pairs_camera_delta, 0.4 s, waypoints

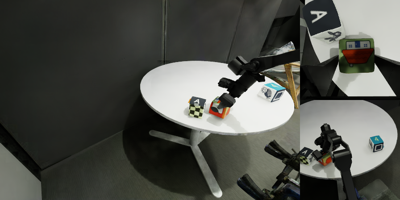R 374 17 693, -24 63 73, 70 -40 58, 86. Camera 489, -4 -82 -56

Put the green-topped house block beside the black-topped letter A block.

position x=+4 y=-14 z=-16 rotation rx=+0.0 ry=-0.4 rz=-0.6 grip=+1
